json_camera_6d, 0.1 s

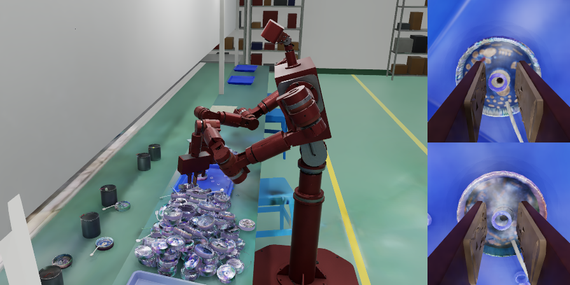R -62 148 1983, -11 96 26, -82 -24 52, 20. L -100 183 1876, -12 89 43, 84 -14 52, 19. Camera 844, 0 -94 -34
{"right": {"position": [-0.062, 0.148, 1.983], "rotation": [-0.563, 0.157, -0.811, -0.819, -0.240, 0.522], "gripper": 0.020}, "left": {"position": [-0.100, 0.183, 1.876], "rotation": [-0.531, -0.424, 0.734, 0.840, -0.144, 0.524], "gripper": 0.019}}

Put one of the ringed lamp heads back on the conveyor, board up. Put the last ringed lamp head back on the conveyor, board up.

{"right": {"position": [-0.061, 0.142, 1.983], "rotation": [-0.565, 0.158, -0.810, -0.818, -0.238, 0.524], "gripper": 0.018}, "left": {"position": [-0.100, 0.176, 1.872], "rotation": [-0.533, -0.419, 0.735, 0.838, -0.140, 0.528], "gripper": 0.022}}
